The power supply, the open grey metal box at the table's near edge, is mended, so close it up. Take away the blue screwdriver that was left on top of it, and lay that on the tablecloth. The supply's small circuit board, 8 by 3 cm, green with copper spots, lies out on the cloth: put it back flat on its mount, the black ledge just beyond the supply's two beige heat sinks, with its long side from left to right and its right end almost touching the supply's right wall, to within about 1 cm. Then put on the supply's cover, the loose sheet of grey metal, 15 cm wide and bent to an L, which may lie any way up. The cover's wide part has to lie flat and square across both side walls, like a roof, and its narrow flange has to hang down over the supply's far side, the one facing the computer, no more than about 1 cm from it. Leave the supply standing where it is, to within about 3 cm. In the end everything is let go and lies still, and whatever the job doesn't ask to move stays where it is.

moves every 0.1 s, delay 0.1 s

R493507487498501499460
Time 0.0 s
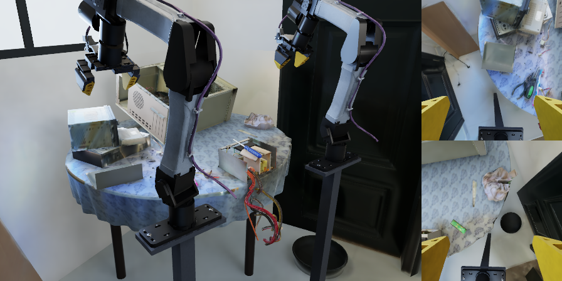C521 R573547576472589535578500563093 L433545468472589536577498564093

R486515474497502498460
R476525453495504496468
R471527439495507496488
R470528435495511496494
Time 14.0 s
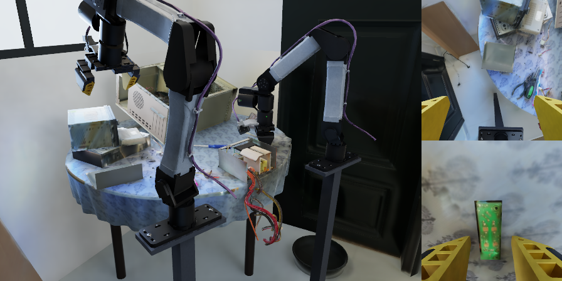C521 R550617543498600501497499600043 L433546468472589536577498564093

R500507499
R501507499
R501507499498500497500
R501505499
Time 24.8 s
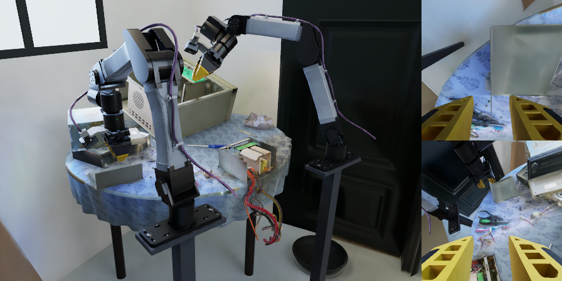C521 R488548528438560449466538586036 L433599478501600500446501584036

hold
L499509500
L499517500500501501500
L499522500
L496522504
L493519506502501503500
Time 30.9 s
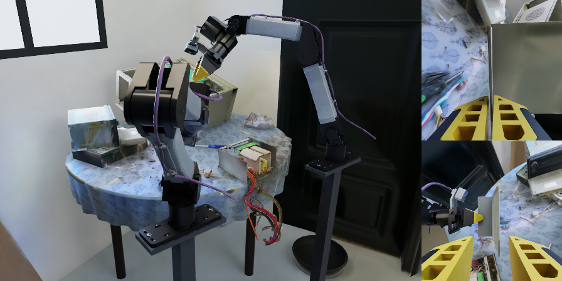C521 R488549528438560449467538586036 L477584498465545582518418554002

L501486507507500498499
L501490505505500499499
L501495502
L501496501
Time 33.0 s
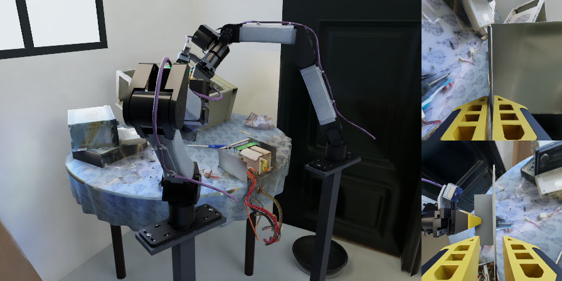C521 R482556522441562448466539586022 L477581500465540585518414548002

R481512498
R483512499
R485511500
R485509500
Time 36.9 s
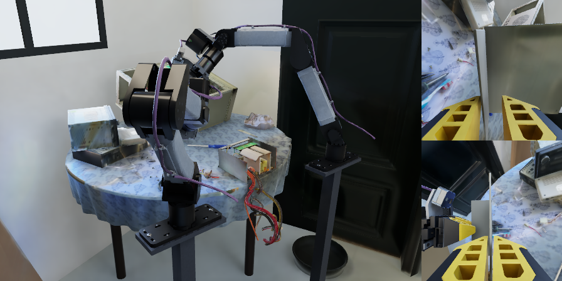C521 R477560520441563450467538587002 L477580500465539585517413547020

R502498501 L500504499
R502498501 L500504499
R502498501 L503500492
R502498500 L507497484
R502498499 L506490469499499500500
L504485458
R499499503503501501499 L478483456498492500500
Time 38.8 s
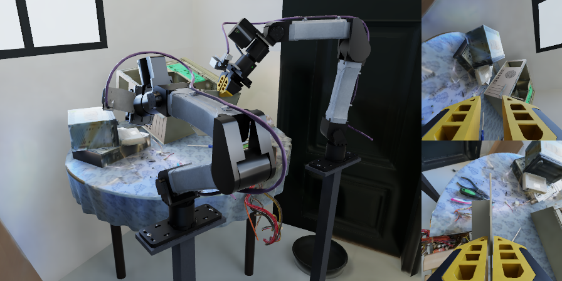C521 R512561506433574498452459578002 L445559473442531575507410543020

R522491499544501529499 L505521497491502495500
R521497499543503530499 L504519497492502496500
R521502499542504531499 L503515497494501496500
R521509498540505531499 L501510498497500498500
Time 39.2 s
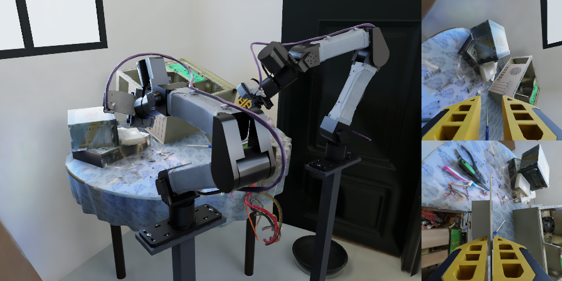C521 R525573501421558518454423545002 L446563473445538574505413548020

R523514498538506531499 L500505499
R520522501530508525499 L500502499
R518528504523509518499
R512526506515509510499
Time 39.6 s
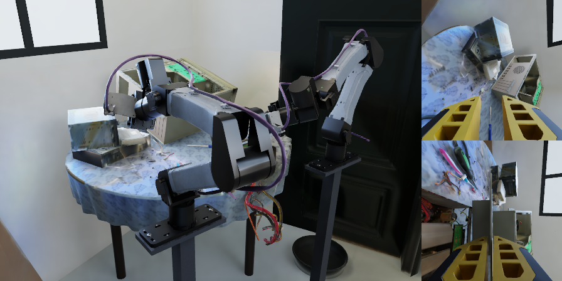C521 R532581496408527528477404518002 L447564473445539574504413549020

R509526507510508505499
R504507505504507506499
R497485500497506511499
R496480500496506511499
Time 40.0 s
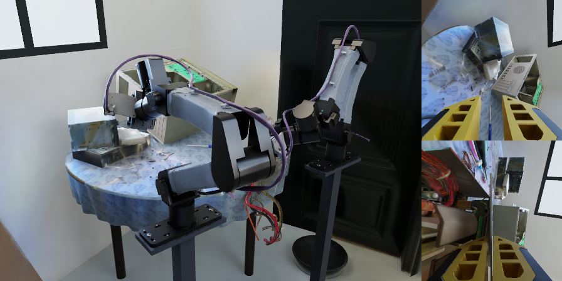C521 R535593498410528533473404506002 L447564473445539574504413549020

R498483502497506509499
R498485502498506508499
R498486502498506508499 L499502500
R498487502498505507499 L499502500
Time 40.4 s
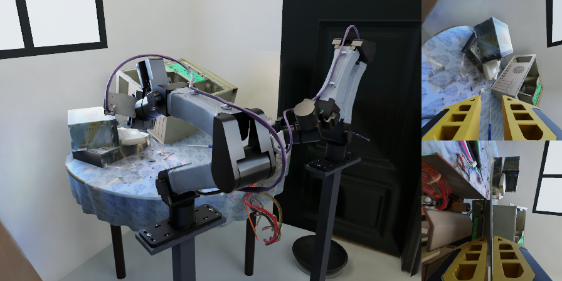C521 R535591498409524535477403508002 L447564473445539574505413549020

R499490502499504505499
R499493501499502503499
R499496500
R499498498
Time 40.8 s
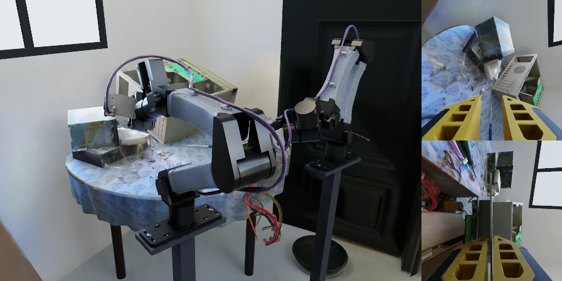C521 R535589499410521538481402510002 L447565473445539574504413550020

R499499498
R499499498
R499499498
R499499498
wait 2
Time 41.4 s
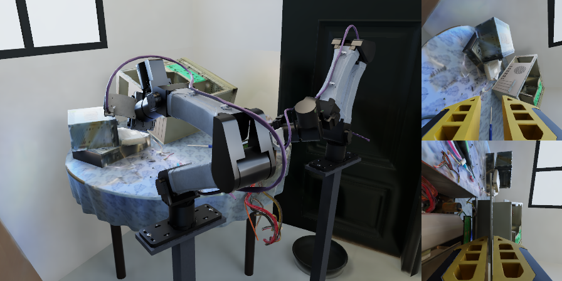C521 R534588498410520538482402510002 L447565472445539573504413550020

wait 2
R501508498501500499499
R501512496
R502515495501502499499
R502512497499503501499
R502508499497504503499
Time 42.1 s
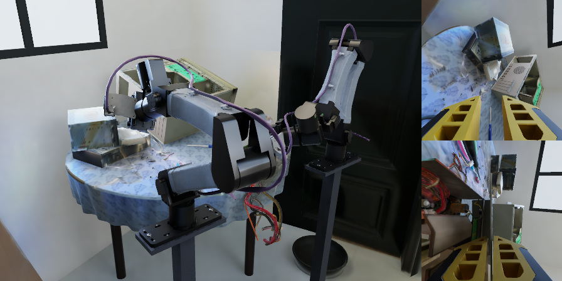C521 R535592496410522537478403506002 L446565473445539574504413549020

R501506501496504504499
R501505501496504504499
R501506500497504504499
R502505501497504504499
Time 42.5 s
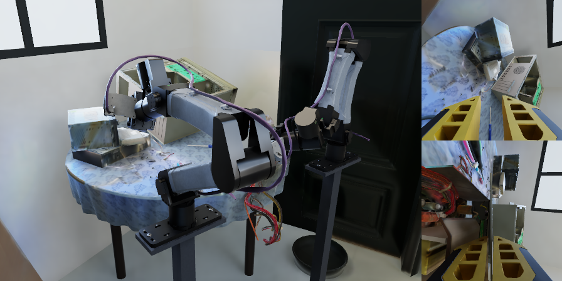C521 R535595495410523537479403507002 L446565473445539574504413549020

R501503502497504503499
R501501503498503503499
R501501503498502502499
R502502503
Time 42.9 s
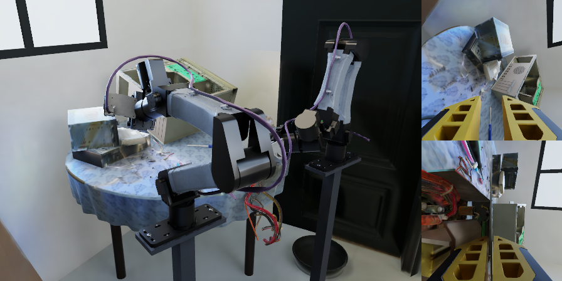C521 R535595495410521538480402509002 L446565473445539574504413549020

R502502503
R502502503
R502502503
R502501503
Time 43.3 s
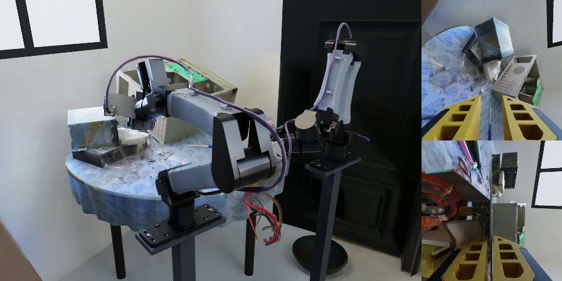C521 R535595495410521539482402510002 L446565473445539574504413549020

R502501503
R502502503
R502502502
R502502502
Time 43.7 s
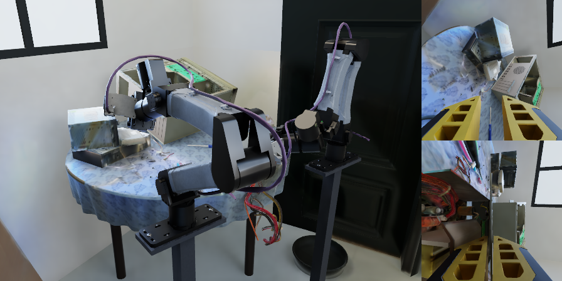C521 R535595495410520539482402511002 L446565473445539574504413549020

R502502502
R501502502
R501501501501500499514
R500500500501500500508
hold
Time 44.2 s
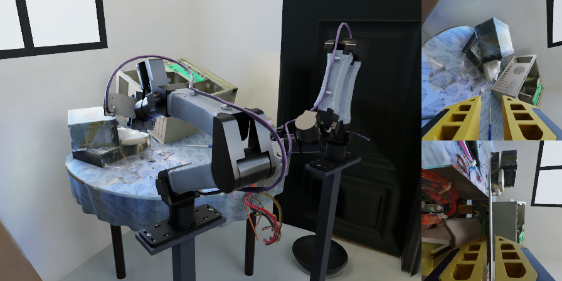C521 R535595496411519541483402510012 L446565473445539574504413549020

R499503499
R500503498
R500503498
R500504499
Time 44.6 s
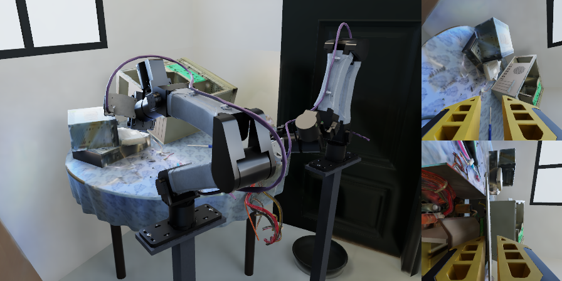C521 R535595496411519541484402510009 L446565473445539574504413549020

R503506497499499496500
R506507496498499495500
R512510493497499492500
R516511490496499489500
R519500490494499483500
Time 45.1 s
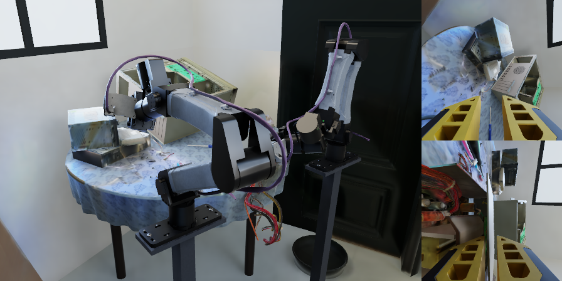C521 R538596494411523540480403512008 L446565473445539574504413549020

R521488494492500478500
R513474502488502470500
R508471511488503461500
R495488524490507454500
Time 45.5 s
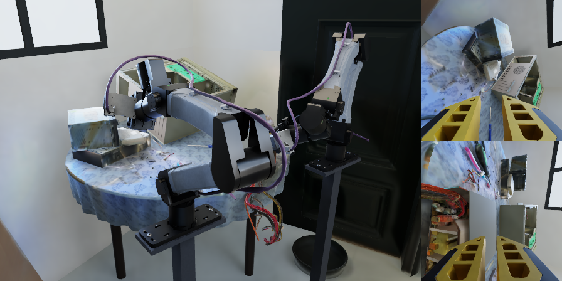C521 R538586488416543534464410526008 L446565473445539574504413549020

R487507532493511450500
R482526536491511448500
R481534535488510448500
R482532539480510453500
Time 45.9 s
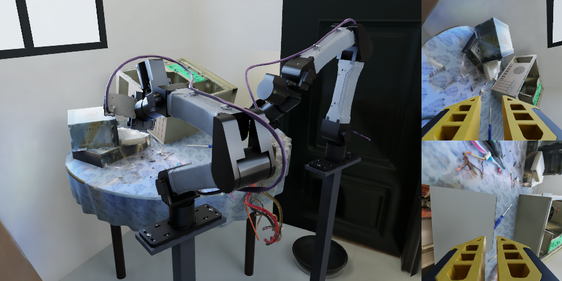C521 R524587501447575541440433544008 L446565473445539574504413549020

R482526540474511458500
R486525545468511464500
R489523546464512468500
R499531537465510474500
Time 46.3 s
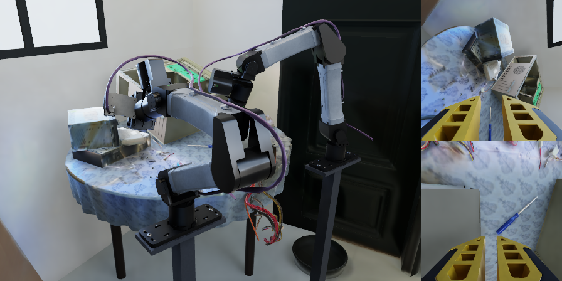C521 R511594521480594527436466569008 L446565473445539574504413549020

R504538526467508478500
R513543504475503483500
R515541489481499488500
R513530482487497493500
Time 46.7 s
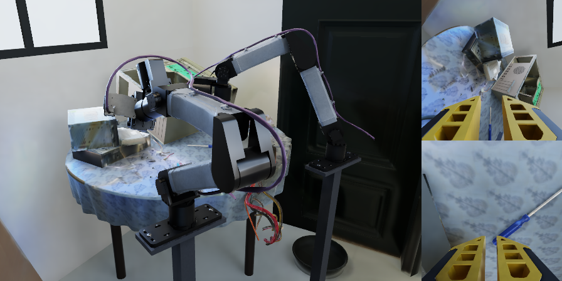C521 R510607532496600509440491579008 L446565473445539574504413549020

R511525484490498495500
R507517487492499496500
R507511489492499496500
R508507489493499496500
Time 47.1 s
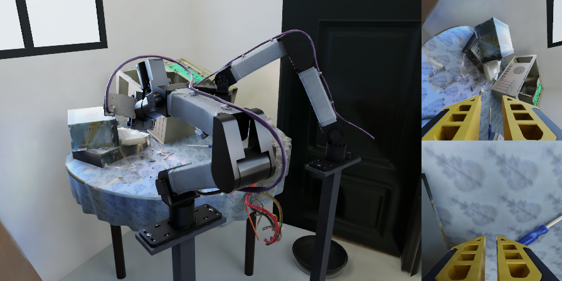C521 R510612530496600506439493579008 L446565473445539574504413549020

R509506489493499495500
R510506489493500495500
R511506489493500495500
R510505490494500495500
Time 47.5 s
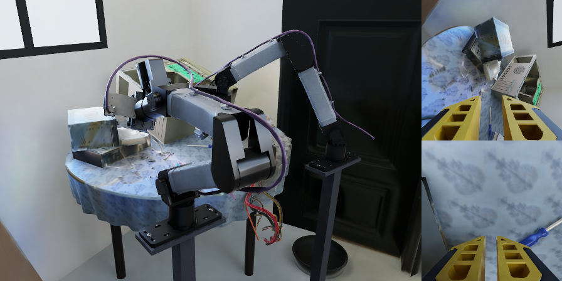C521 R510612529495600504439494579008 L446565473445539574504413549020

R510505493495500495500
R509503496497500495500
R508501498498500496500
R506499499
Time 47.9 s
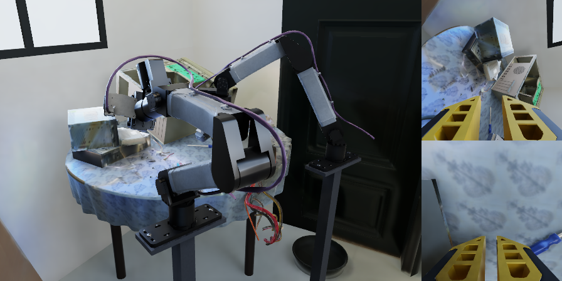C521 R512613528499600500439500579008 L446565473445539574504413549020

R503498501
R501498501
R500498502
R499499502
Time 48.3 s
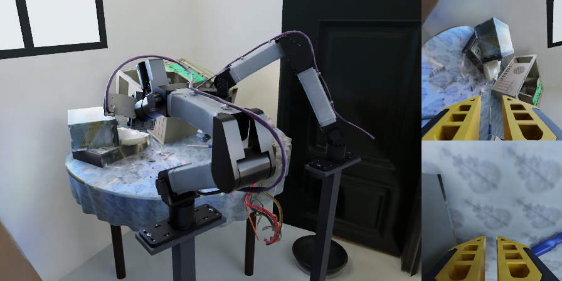C521 R513613527501600499439501579008 L446565473445539574504413549020

R498499502
R498498501
R498499501
R498499501
R498499501
R498499501
R502499496501500501528
R506499491501500501528
R506499492501500501514
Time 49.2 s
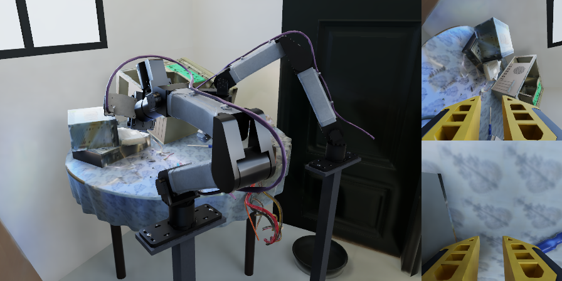C521 R514614527502600499438502579036 L446565473445539574504413549020

R504497493
R498493495501501504500
R497492496501501504500
R497492496501501504500
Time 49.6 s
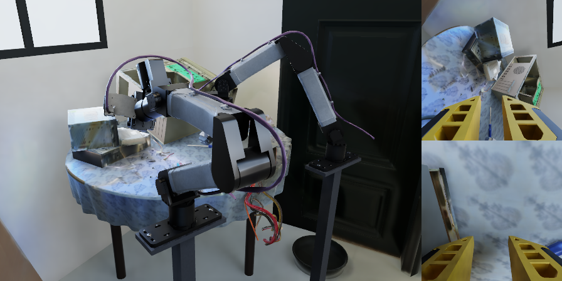C521 R515615526503600499438503578036 L446565473445539574504413549020

R498493496501501503500
R496486507501502502500
R494480517500503501500
R508467531500511500500
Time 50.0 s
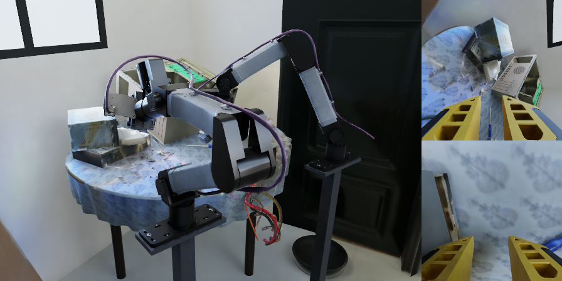C521 R514613526500600500438500579036 L446565473445539574504413549020

R521455542500517500500
R536449550500523499500
R542446549500525499500
R540453542499523498500
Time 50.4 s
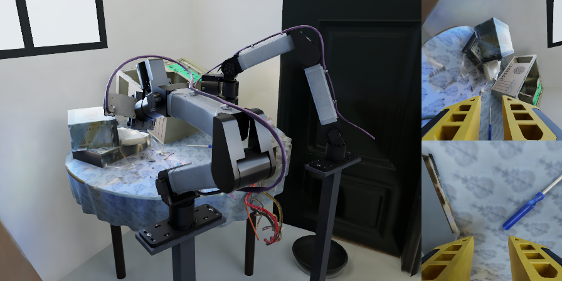C521 R521599539497600501456498590036 L446565473445539574504413549020

R537459537499521497500
R528469528499516496500
R522475521499512497500
R515484512499507497500
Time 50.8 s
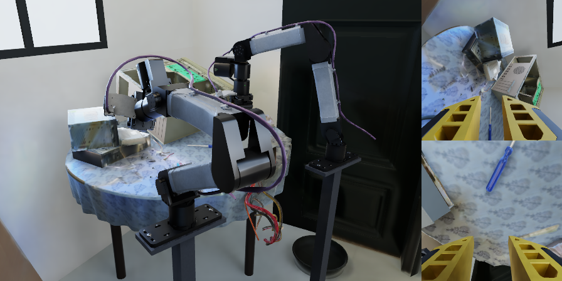C521 R529589549498600501474499596036 L446565473445539574504413549020

R510489508499504498500
R505492506
R503492506
R502492507
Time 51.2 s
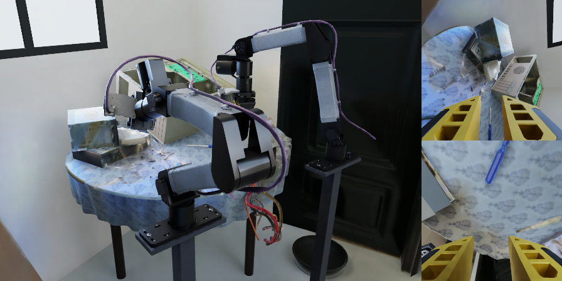C521 R531588549500600500475500597036 L446565473445539574504413549020

R501493507
R501494506
R501498503
hold
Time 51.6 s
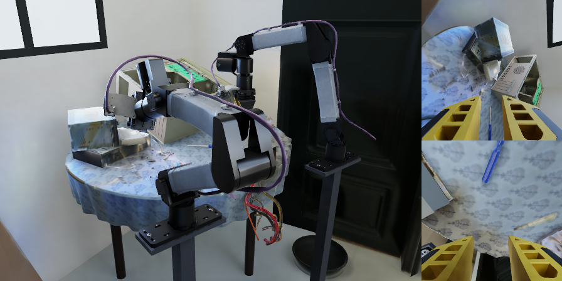C521 R531586551499600500477500597036 L446565473445539574504413549020

hold
hold
hold
hold
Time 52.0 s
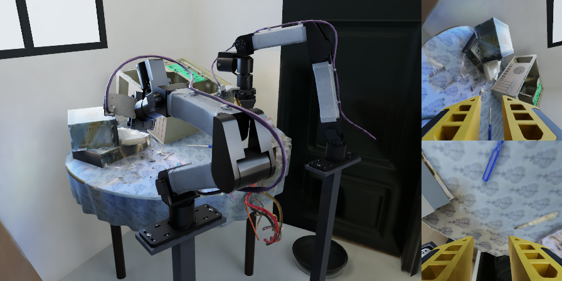C521 R532586551500600500477500597036 L446565473445539574504413549020

hold
hold
hold
hold
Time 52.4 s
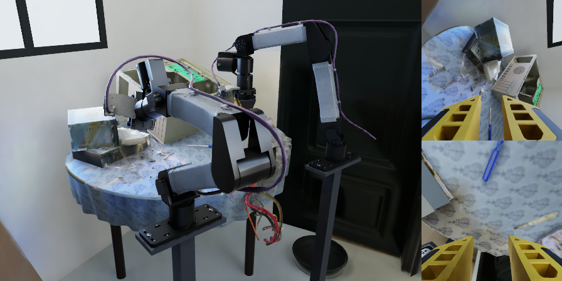C521 R532585551500600500477500597036 L446565473445539574504413549020

hold
hold
hold
hold
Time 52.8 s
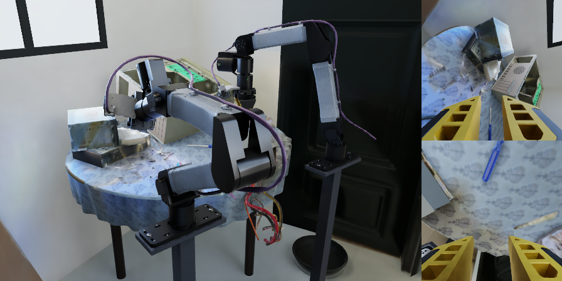C521 R532585551500600500477500597036 L446565473445539574504413549020

hold
hold
hold
hold
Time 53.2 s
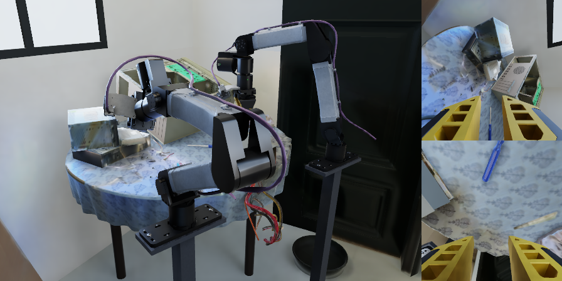C521 R532585551500600500477500597036 L446565473445539574504413549020

done
